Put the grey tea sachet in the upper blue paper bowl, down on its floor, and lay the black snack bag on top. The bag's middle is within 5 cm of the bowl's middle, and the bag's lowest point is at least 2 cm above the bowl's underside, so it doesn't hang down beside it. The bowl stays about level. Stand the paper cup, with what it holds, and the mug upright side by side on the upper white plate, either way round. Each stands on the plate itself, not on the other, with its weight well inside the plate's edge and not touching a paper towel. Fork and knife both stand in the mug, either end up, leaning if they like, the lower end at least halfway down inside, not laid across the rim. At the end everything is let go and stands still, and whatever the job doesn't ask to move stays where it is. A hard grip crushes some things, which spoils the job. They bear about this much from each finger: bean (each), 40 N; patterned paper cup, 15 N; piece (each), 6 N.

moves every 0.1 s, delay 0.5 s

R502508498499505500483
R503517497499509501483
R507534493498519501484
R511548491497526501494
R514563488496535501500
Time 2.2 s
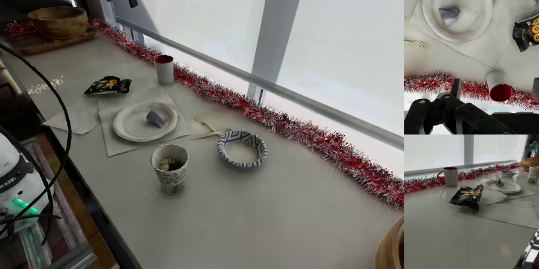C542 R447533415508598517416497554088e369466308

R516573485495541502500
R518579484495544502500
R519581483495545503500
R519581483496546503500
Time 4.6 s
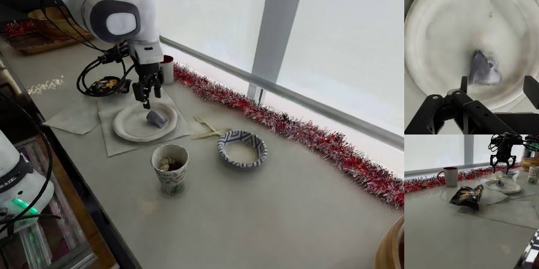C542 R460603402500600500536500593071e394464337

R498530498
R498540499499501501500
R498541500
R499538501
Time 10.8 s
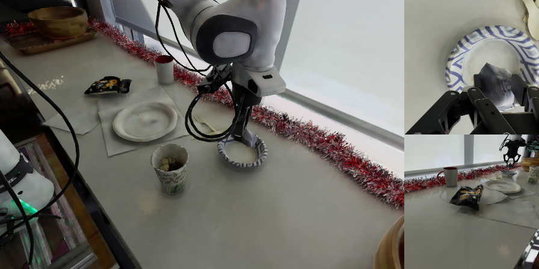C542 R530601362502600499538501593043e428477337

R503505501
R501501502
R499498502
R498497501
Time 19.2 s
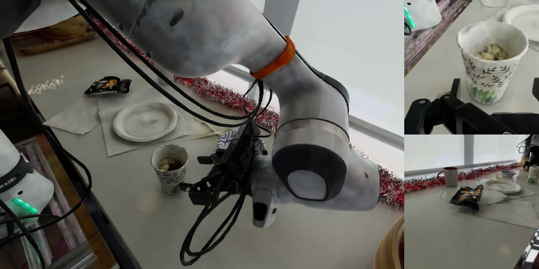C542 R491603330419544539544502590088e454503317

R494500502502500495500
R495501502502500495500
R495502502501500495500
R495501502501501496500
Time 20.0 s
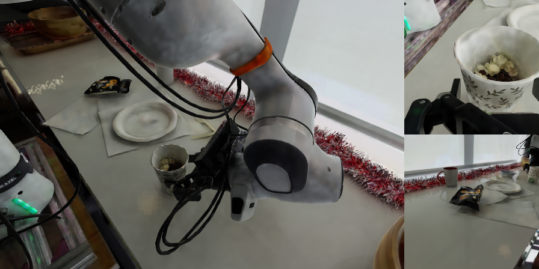C542 R484606333419545538543502590088e450497319

R502501502
R502501501
R502501501
R502501500
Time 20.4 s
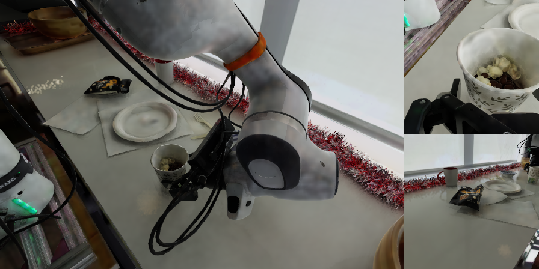C542 R482605333421547538543500590088e449495320

R502501500
R502501500
R502501500
R502501500
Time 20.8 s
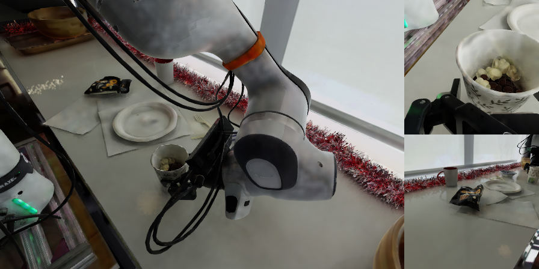C542 R482605334421547539544500590088e448494320

R502501500500499501495
R502501500500499501495
R502501500500500501495
R501501499
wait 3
R500498499
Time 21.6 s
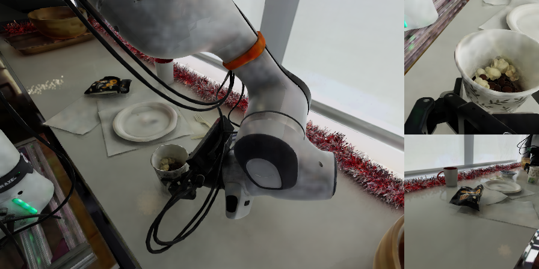C542 R482605334421547539544500590083e449494320

R499497499
R499497500
R497495499
R495494499
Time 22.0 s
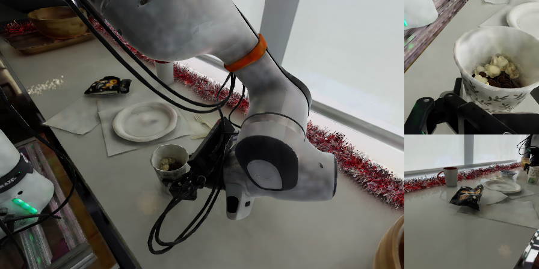C542 R482606334421547539544500590083e449495320

R495491499
R496488500
R497485500
R497483500
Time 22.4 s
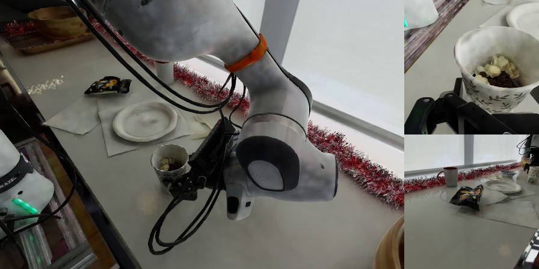C542 R482606334421547539544500590083e449495320

R498478500
R497473500
R496466505
R494460510499502498500
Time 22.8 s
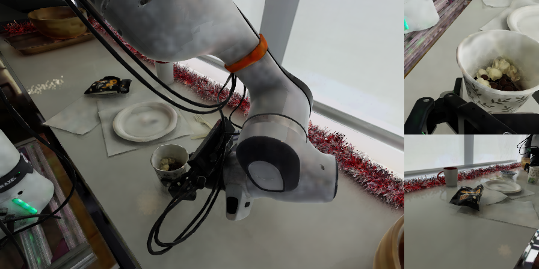C542 R482605334420546539544500590083e449495320

R489464525498506499500
R483471539498509499500
R475482551498511499500
R470492556498511499500
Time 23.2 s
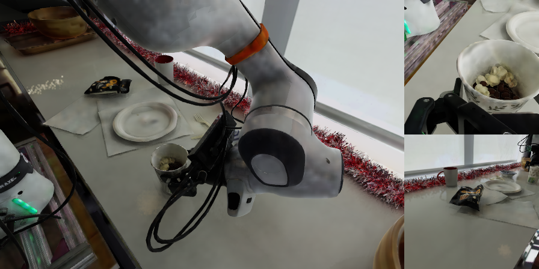C542 R482599334420545539544499590083e447492320

R469499558497512498500
R469501558496513498500
R470501557496514498500
R470500556496514498500
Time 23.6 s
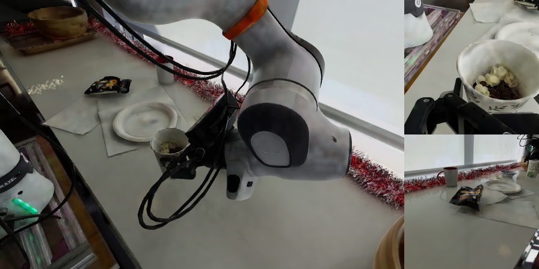C542 R481590342422544545549499587083e442487322

R471500555496514497500
R471500555496514497500
R471500553496514497500
R471500550496513498500
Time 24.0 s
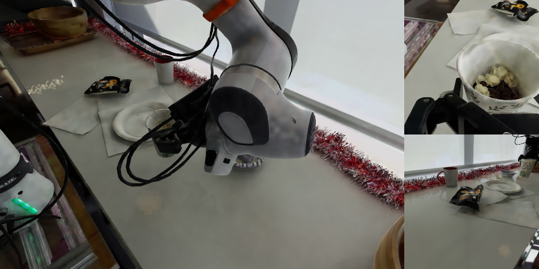C542 R476590357426544552557499582083e437482325

R474500543495512498500
R477501537495511498500
R481501528495509498500
R483501521496508498500
